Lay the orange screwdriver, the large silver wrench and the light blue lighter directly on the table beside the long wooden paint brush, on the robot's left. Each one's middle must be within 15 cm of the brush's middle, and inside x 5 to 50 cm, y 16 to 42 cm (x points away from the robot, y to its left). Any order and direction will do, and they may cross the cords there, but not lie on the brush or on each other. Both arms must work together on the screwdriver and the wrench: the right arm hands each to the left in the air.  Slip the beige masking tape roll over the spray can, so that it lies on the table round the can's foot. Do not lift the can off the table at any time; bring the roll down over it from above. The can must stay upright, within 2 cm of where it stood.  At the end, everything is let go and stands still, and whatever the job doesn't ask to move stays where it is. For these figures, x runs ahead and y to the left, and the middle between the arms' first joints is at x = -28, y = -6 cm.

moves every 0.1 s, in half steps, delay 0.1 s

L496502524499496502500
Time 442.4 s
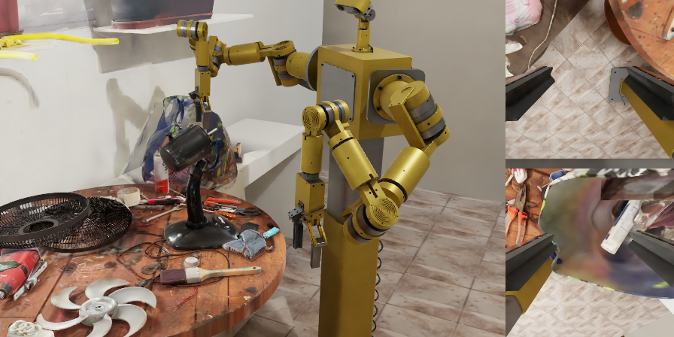C520 R451661806497600501466498594091e457608855 L535685583498600501466499594091e572638557

L493506549499492502500
L486510591499490502486e458486523
L482512621497486503486e438480537
L480510627494486504480
L477510636498486506490
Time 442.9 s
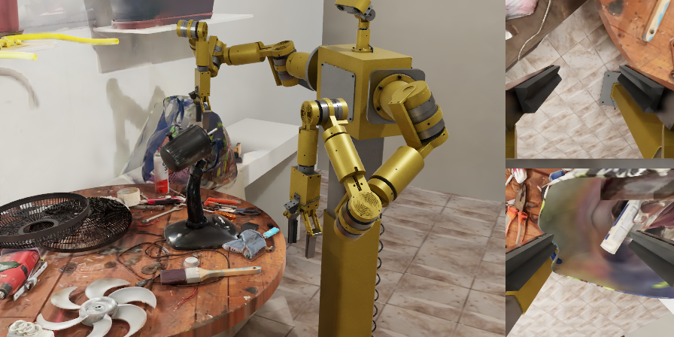C520 R451661806497600501466498594091e457608855 L532686602496600498454500589075e562637564

L478512643499486504486
L480512644497486503492e421482601
L480512644496486505487e429472604
L478510637496486505492
L483512641497486503489
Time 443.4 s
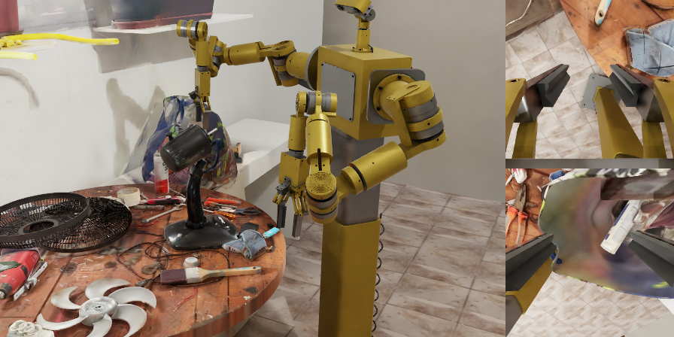C520 R451661806497600501466498594091e457608855 L526689636492599494439500579054e542634590

L485514641497484503494
L485514641497484503491
L483512641495484502494
L486518629495486502492e490462617
L486524616497486503495e497462603
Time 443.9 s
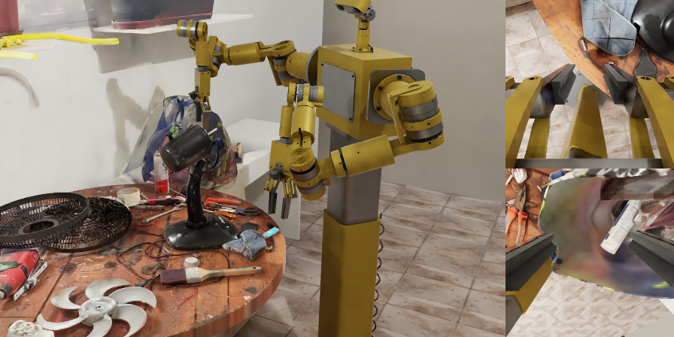C520 R451661806497600501466498594091e457608855 L520692671490599489427500568039e535629622

L485544571497490503500
L490562539
L496560511
L499548497
L502528494e498500489
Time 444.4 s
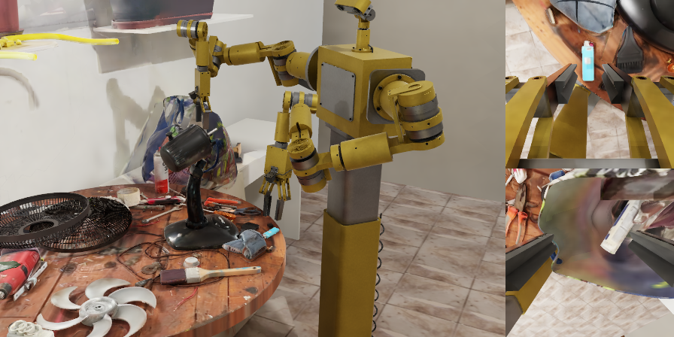C520 R451661806497600501466498594091e457608855 L517702686488598487423499564036e535627635

L504514495e495492492
L499506496
L500504500
L500504500
L500506500
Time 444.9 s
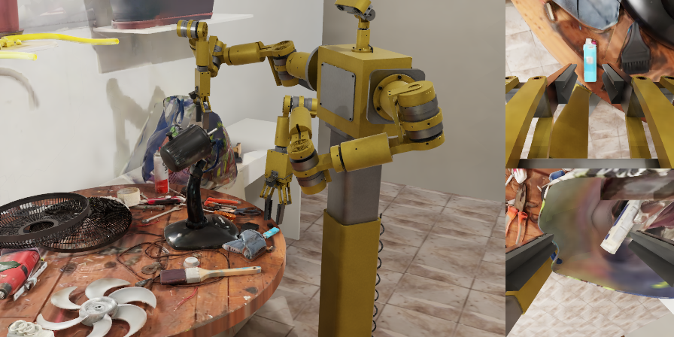C520 R451661806497600501466498594091e457608855 L517704685489599487423500564035e535628634

L500504500
hold
hold
L498518495500498500500
L493532489
L493538489
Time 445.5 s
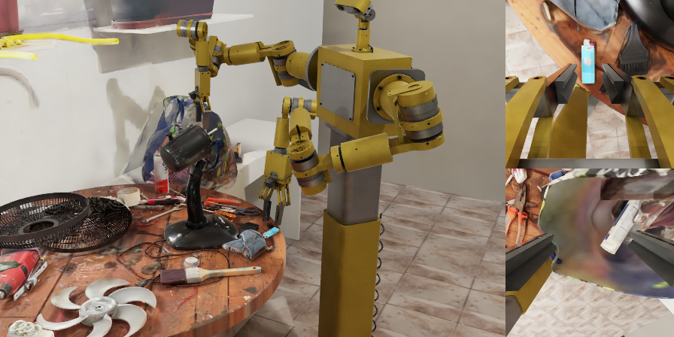C520 R451661806497600501466498594091e457608855 L516706685489598487423500563035e535628633

L495536492
L498528493
L500522494e498496493
L501512498500498500476e495488496
L499506496498498499476
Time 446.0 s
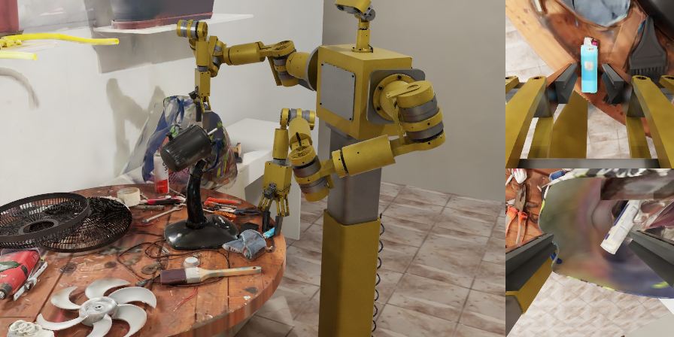C520 R451661806497600501466498594091e457608855 L516714683489599487422500563031e536631631

L498500499500500500485
L500500500500500500490
L500500500500500500490
L500500500500500500490
hold
R503498486500488500495 L500484500
R507494475500474500495 L500468500
R513488452500454500486 L496454488500504500490
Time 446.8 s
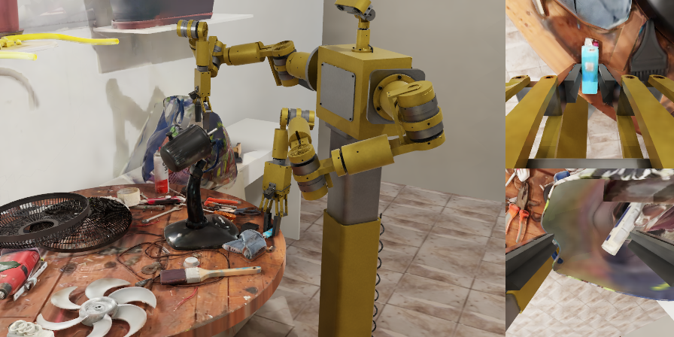C520 R451660804496600501461498592089e456608853 L516713682490598486422501562023e535629630

R517486436498438499489e488472457 L494444475500508500490
R521484425498430499483e488464455 L487454447500514500490
R519480430499430502489 L484466422502520501490
R517484423497428501483 L482474402501522503490
R517490423498428499490 L483478394499524502490
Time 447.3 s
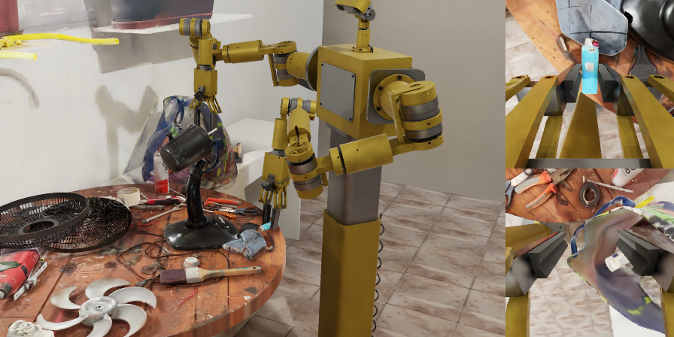C520 R455657788497600498416498554064e453603841 L514702671488599488431500573023e533625618

R513502422501430498485e496476447 L484480392500524500490
R508514420500432500491e499478451 L482478391500522500490
R496528422500432500486 L480478391500522500490
R493542419500432500491 L482480391500522500490
R488558415501432498487 L482480390500522500490
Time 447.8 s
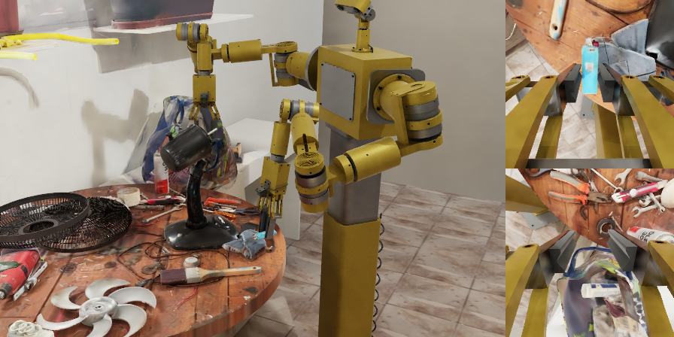C520 R456660767499600496401498489041e453601827 L510697644486599491452501588023e538623591

R484570414501432498492 L482480390499524502490
R481584412501432498489 L484480392499522502490e556506414
R475592410503430499493 L485482395500520500490e557510423
R477596415503436499490 L489504418503516499490
R482598419501442496494 L490520433502510501490
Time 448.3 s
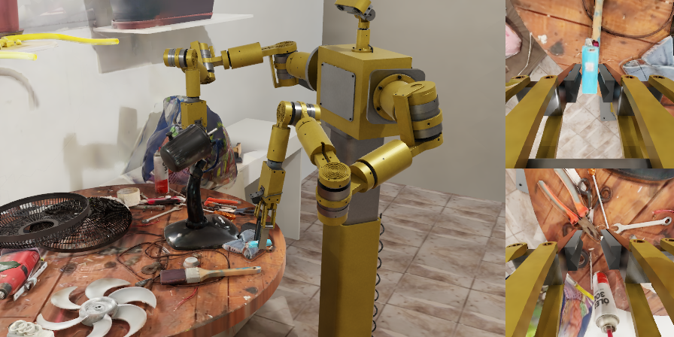C520 R449680744501600496428498430024e455608811 L505691619483598495474501597023e549623569

R490594445501462496495 L495534456
R501590468503480499500 L497544473498502499490
R505568487502490501500 L500538489
R508546496 L502530494e509528505
R504524501 L503514499e506522506
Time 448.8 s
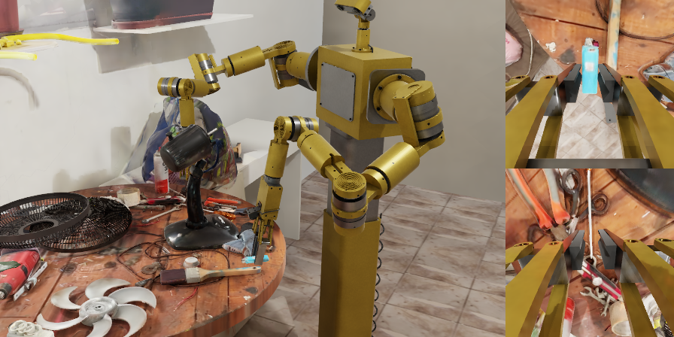C520 R446701734503600498448499414018e459615801 L503699611483598496479500598023e557626563

R502508501 L505506504
hold
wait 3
R502518501 L500522500
R504536499499500497500 L502546501503498499490
R506544500 L506552500
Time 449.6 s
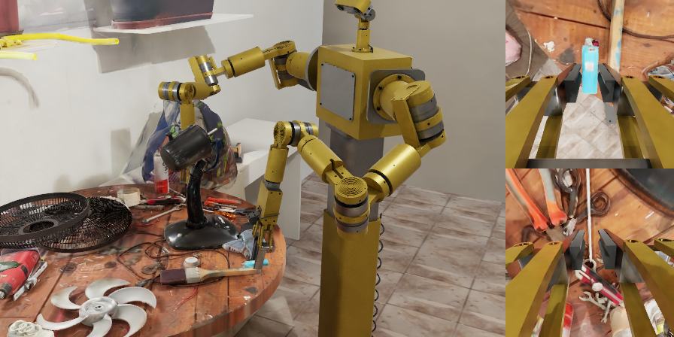C520 R447705733503600497448499414018e460618801 L503703611483598496478500598023e558630564

R504544501 L505548498
R504534501 L504538499
R504526501 L504530499e510526508
R502512501500500500481 L503516499500500500514e507522509
R501504503500500500481 L503506503500500500510
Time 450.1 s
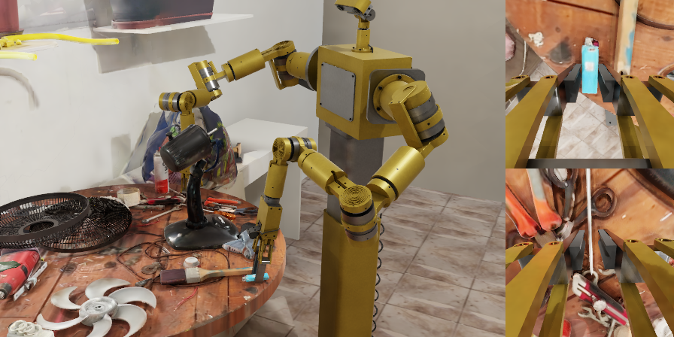C520 R447714733503600497448499414013e461622801 L504713611483599497478499597023e561635564

R500500500500500500492 L501500503500500500507
hold
hold
hold
R500486500 L504476501
R499470502 L508454503
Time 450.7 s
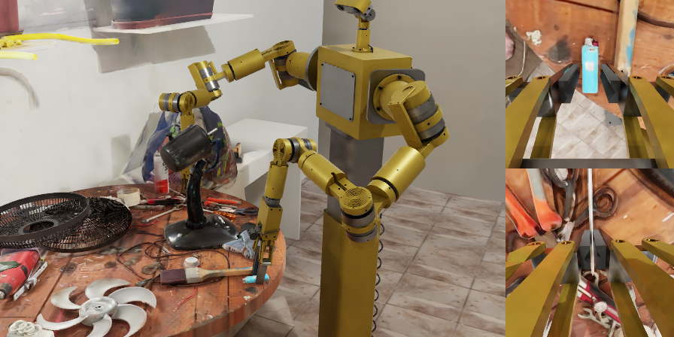C520 R448714734504600497448500414004e461622801 L505713611484599496478500597031e561635565

R504446499500502500496 L505422527499518502500
R510426495498506499496 L506402553501534503500
R529420489496516499496 L499394580502548505500
R552422487495524496496 L497398592500558506500e438466548
R567428486494528494496 L496398600502562507500e436464560
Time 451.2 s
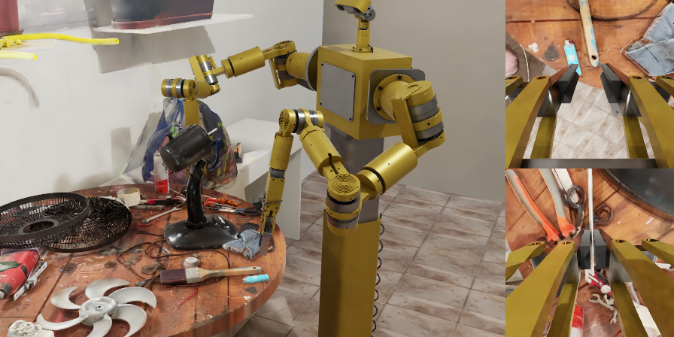C520 R453699733505600497440500420004e459617801 L507693622483599501505500600031e552627568

R571432485492532493496 L497400607504564506500
R573432486491532495496 L498398601502562505506
R573432486491530495496 L498398599502562505506
R574432484491530495496 L498398599502562505505
R574432484491532497496 L501398598502562505500
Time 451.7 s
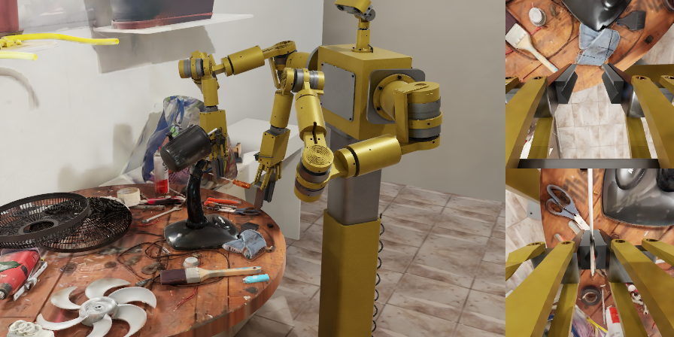C520 R473681730509599488418500442004e459614802 L508668648484598513560499580036e538613583

R574432482491530497496 L501396598504564506500
R574432482491530497496 L501396598505564504500e469428580
R572436483491528497496 L503400599503562503500e474426589
R569438485490526498496 L506406602503560503500
R558448487492522499496 L498438593501540503500
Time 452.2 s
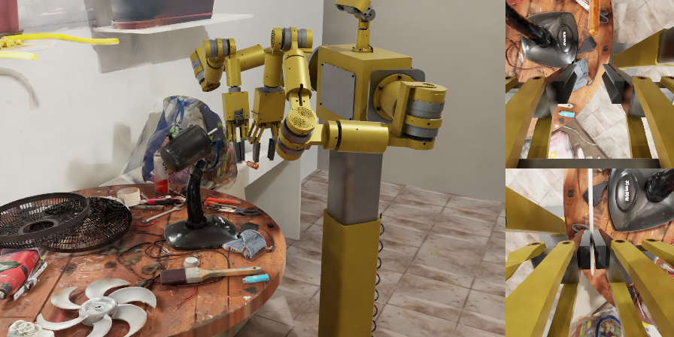C520 R492664726507597478404501471004e460610796 L509643672493597524595499532036e530596602

R546458489494516500496 L495468585502522501500
R531470492496512499496 L496492564500512500500
R522480493498506499496 L497502544
R512490496 L499504521
R505496498 L500502506
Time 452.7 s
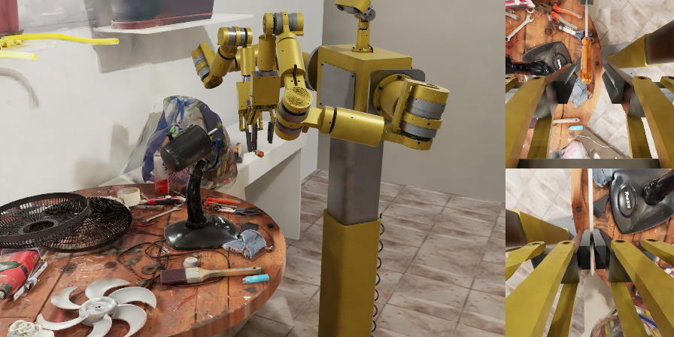C520 R501656724505596474401501484004e462606790 L508637688497597525599499517036e529588616

hold
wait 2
L497514509
L491530518
L491542518
L496550518
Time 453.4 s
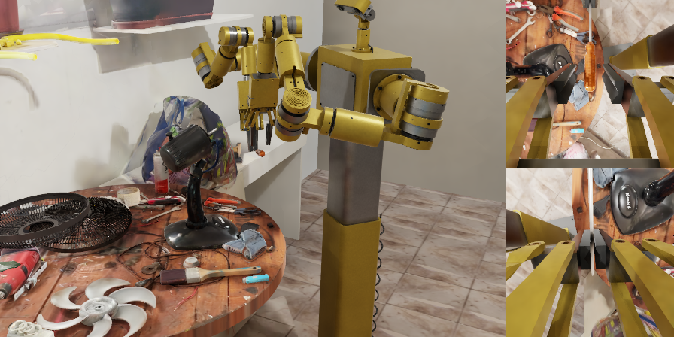C520 R501656724505596473401501484004e462605789 L506640691495597525599500517036e528589618

L500542513
L501532509e499510491
L501516503500502500463e500500489
L498504495500500500463
L498500499500500500476
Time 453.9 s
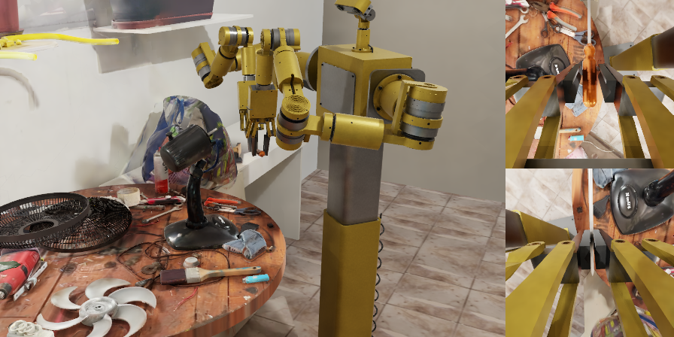C520 R501656724505596473401501484004e462605789 L506648694496597525599500516021e528593618

L500500500500500500483
L500500500500500500483
L500500500500500500483
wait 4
R500500500500500500518
R500500500500500500518
R500500500500500500515
hold
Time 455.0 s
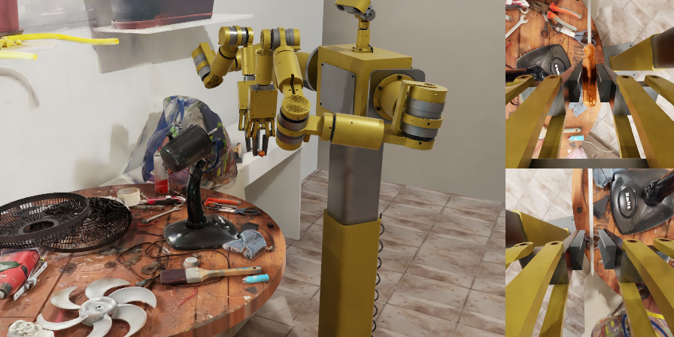C520 R501656724505596473401501484019e462605789 L506648694496597525599500516018e528593618

hold
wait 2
R498482506
R498466510
R489456513499502502500 L504508478502490501490
R480454514500506500500 L505514457502480501490
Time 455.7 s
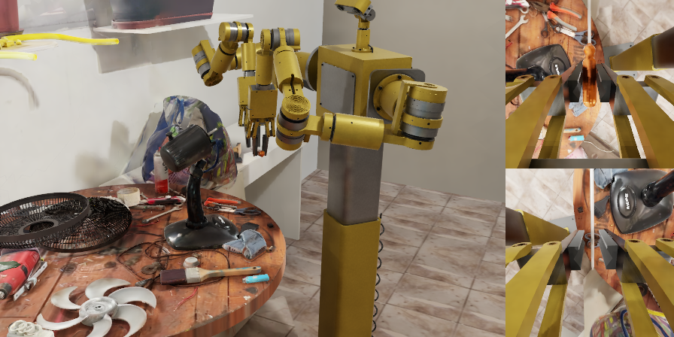C520 R501651725505596473401500483020e462603789 L506648693496597525599500517018e528594616

R461484509502514501500 L508526420504468501490
R443514505504520501500 L511536391503456503490
R424540505506526500500 L513542375503450503490
R411556504509530499500 L514542373505448504490
R406564507510532497500 L509544374505446504490
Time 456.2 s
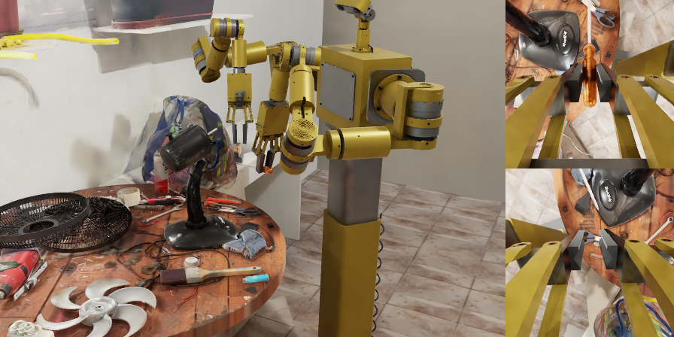C520 R487652727500597476400500499020e460601794 L509656670484596525586501551018e532605595

R406566507510534497500 L503546374503446503490
R406566507510534497500 L495548377502444505490
R408566507510532497500 L490550380504442506490
R407566505510534497500 L483552381502442507490e527700609
R407564505510534497500 L487560402506442506490e524702668
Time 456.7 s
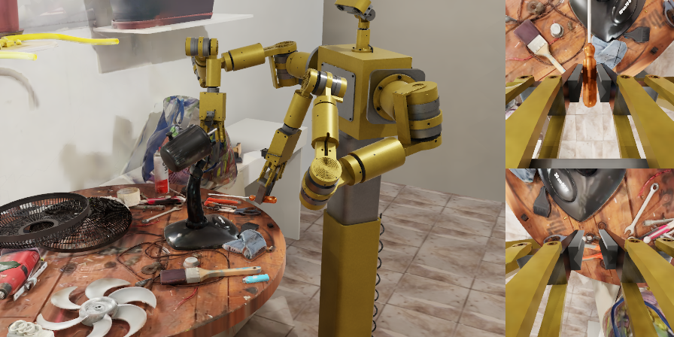C520 R462668727496599484404501529020e458608799 L505666635466593512547506588018e544624579

R411564506510532497505 L490572422513434505490e547646612
R411564506508532495505 L483572417508434507490
R411564504508534495500 L467562403500434511490
R411564504508534495500 L464564406503432510490
R430568500508526496500 L461564397499438508490
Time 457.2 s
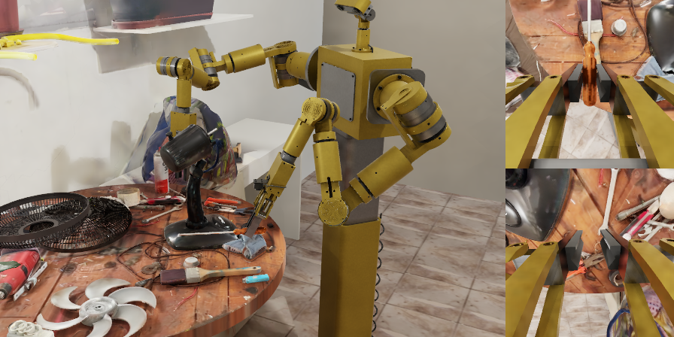C520 R437685729496600493418500557024e459610797 L496680611455589494488501599017e555657600

R445572499506522496500 L464568400497442508490
R469568497503512497500 L473572428499460504490
R488564498501506498500 L481576457500480500490
R498548499 L492560476500490500490
R503536503 L498544487
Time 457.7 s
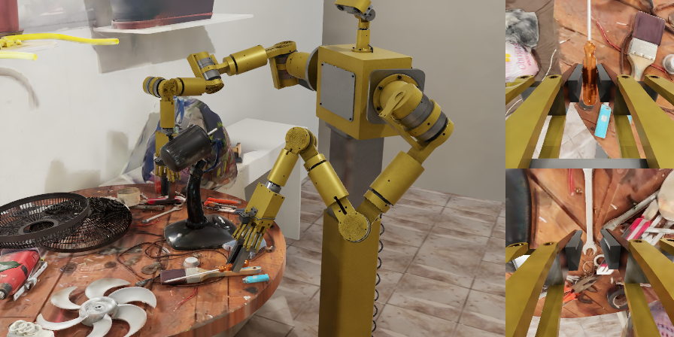C520 R426702729497600497426500567024e463611790 L487696593456587477453499588017e567664594

R502518501 L499522496
R502506501 L503508499
hold
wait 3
R501516498 L499522497
R504532495503500499500 L498544495
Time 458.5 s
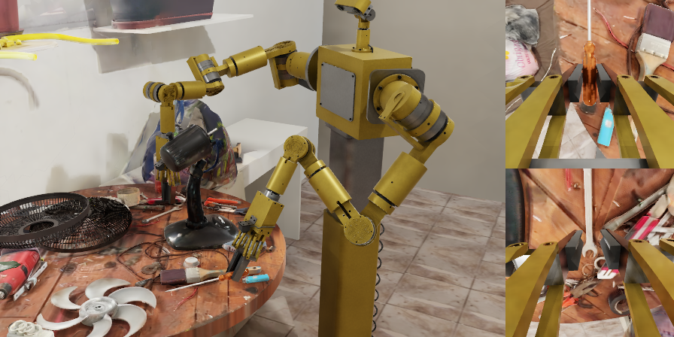C520 R426705729497600497426500568024e464613789 L487701592456587477452499588017e571666593

R505538498e513508481 L504552495
R506534496 L505548498
R503528497 L503538499
R503522499 L504530499
R501514503500500500475 L503514499501500498514
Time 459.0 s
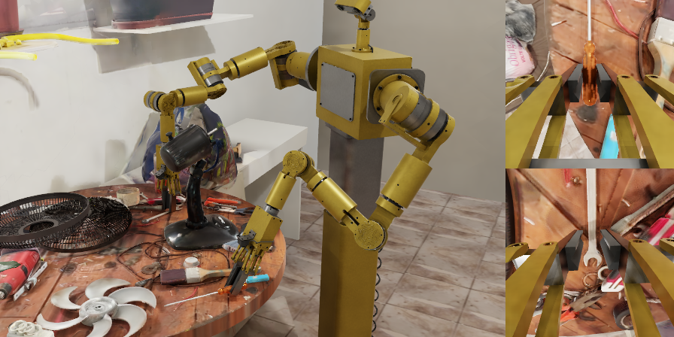C520 R426713727498600497426500568024e466615786 L486711591456587477452499588017e577669592

R500504500500500500475 L503504499501500498511
R500502500500500500486 L500500500500500500509
R500500500500500500489
R499498502500500500489
R500500500500500500489
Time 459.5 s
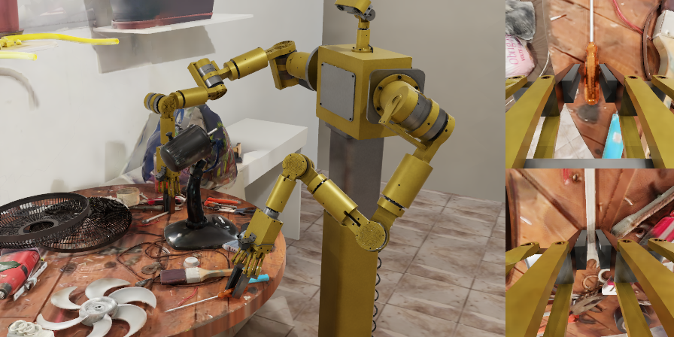C520 R426714727498600497426500568011e466616786 L487713591457587477452500588026e578670592

hold
hold
R500484500 L511480506
R500470500 L519460511
R506450500500498500490 L525434537500512500500
R509432499497496501490 L529416561501522498500
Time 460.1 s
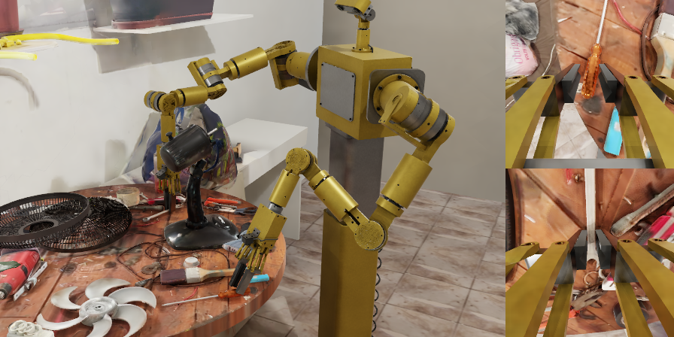C520 R427711728498600498426500567011e465615787 L490707592457587476453501588026e575669593

R528430499497488503490 L516416591501540496500
R549434505497480503490 L504422612502556494500
R566442507494474504490 L503424616500560494500
R572446507492472505490 L503424616501560496500
R578450509492472505490 L503422616501562496500
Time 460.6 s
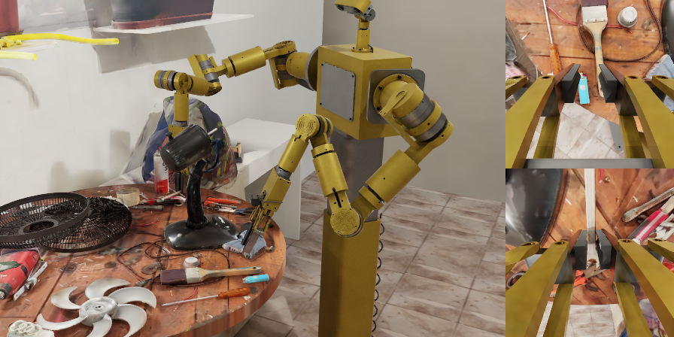C520 R440693727496600493416501555011e461615796 L496689617458590496495503600026e560661599

R576448506492472504490 L505422617500560494500
R577448504494472504490 L505422617500558494505
R578448501492472504490 L505422617499558496505e429414521
R580446497492470504490 L507420615498558495500e435404510
R578446496492472504490 L508420603495558496500
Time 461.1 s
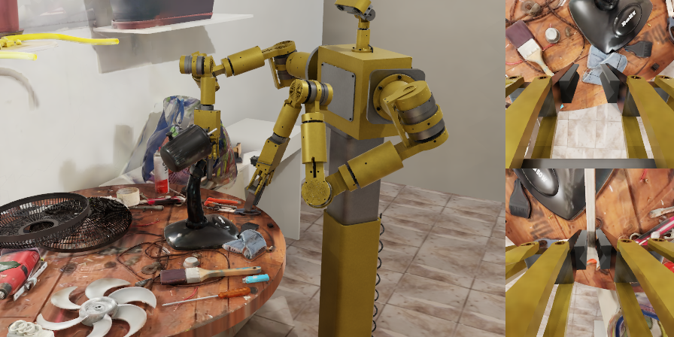C520 R462681729497599486405501531011e459615802 L499671648468593517549501587030e542643610

R580446491490470503490 L508420609494558498500
R582446489491470501490 L513422613495556496500e454392532
R583446487491472501490 L514422614495556496500e461380524
R582444485491470501490 L510420603492556497500
R578448485493472502490 L511424606492554497500
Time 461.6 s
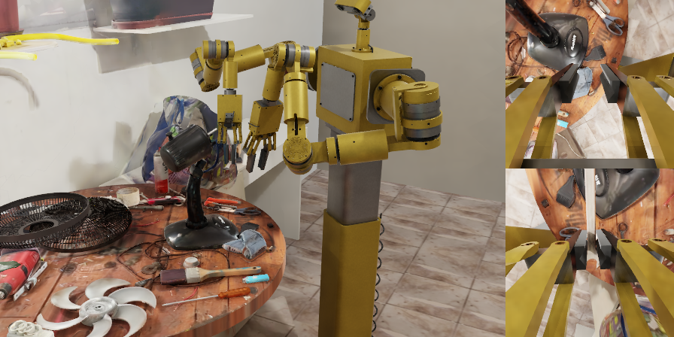C520 R483667727500598478400502506011e459611798 L503652676485595526587501549030e530617618

R574452484493474502490 L513428611494552498500e493376561
R560460486493478502490 L506454600496536499500e501400549
R548468490494482500490 L492478582496516501500
R534478493496488501490 L495496562498508499500
R523484495497492501490 L499504544e507470517
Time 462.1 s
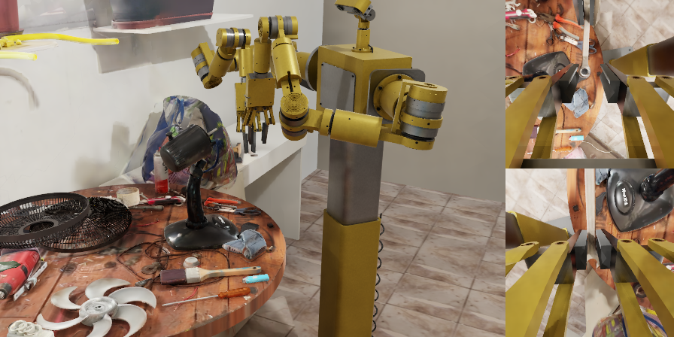C520 R499657724504596474401501486011e462606791 L505641701496597526599499517030e529594632

R511492498 L499504521e503478499
R503498497 L494500498
hold
hold
hold
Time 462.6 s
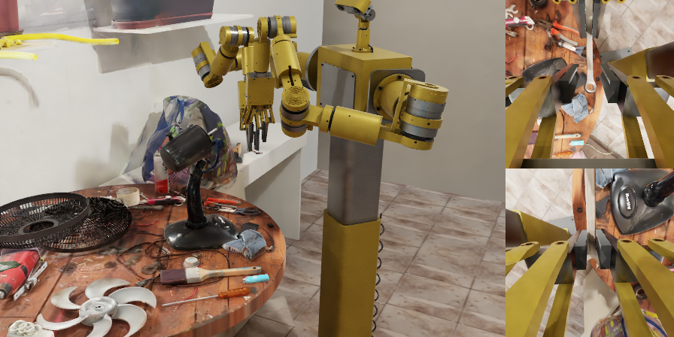C520 R501656724505596473401500483011e462605789 L505641706497597526599499516030e530592634

hold
L501518503500498500500
L502536507
L501550509500498500500
L500554511e498518482
L501544509e497502480
L494532498
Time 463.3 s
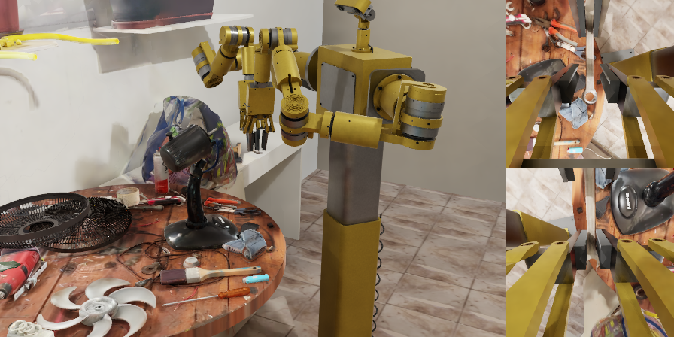C520 R501656724505596473401500483011e462605789 L504650708495597526599500517030e529596633

L497516501498498499470
L502506501498498499470
L500500500500500500481
L500500500500500500487
L500500500500500500487
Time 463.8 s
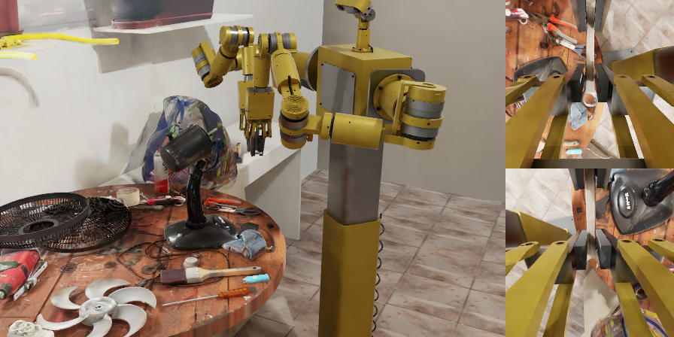C520 R501656724505596473401500484011e462605789 L504653708495597525598500518014e529597631

L500500500500500500487
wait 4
R500500500500500500519
R500498500500500500519
R500498500500500500516
hold
hold
hold
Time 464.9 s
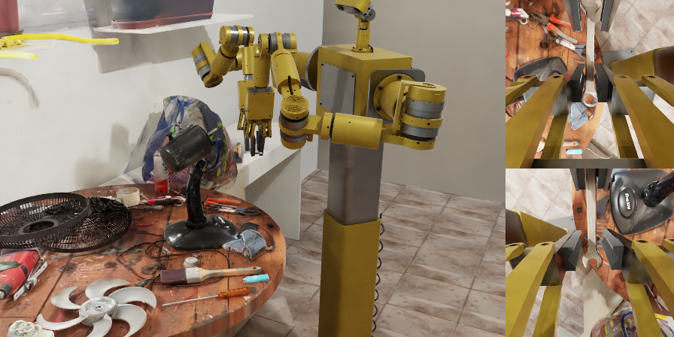C520 R501655724505596473401500483028e462604789 L504653708495597525598500518014e529597631

hold
R500480506
R498458512
R480452514497508501500 L497508478502492501490
R464456517496516501500 L493514455502484501490e494508439
R433488516493532502512 L486528416504470501490e495524402
R407520511490544505512 L477536381503460503490
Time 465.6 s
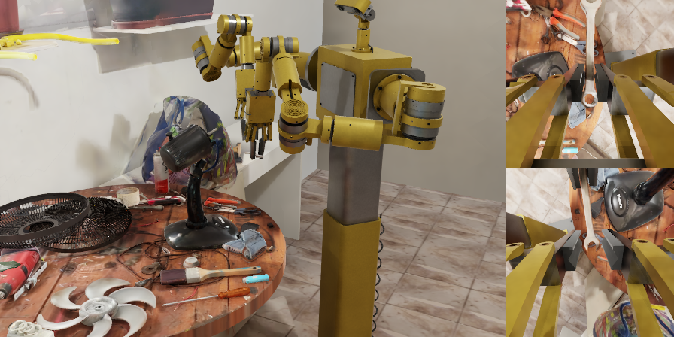C520 R496646727502596471400500492030e461600792 L503655702492596526596500527014e529599623

R388540515488554504518 L477542369504456501490
R381548517486560503512 L478542367506454502490
R378550520487560506516 L476542366505454504490
R378550520487560506511e486530574 L476544366503454503490
R382552521487558508515e492528565 L473544369504452501490
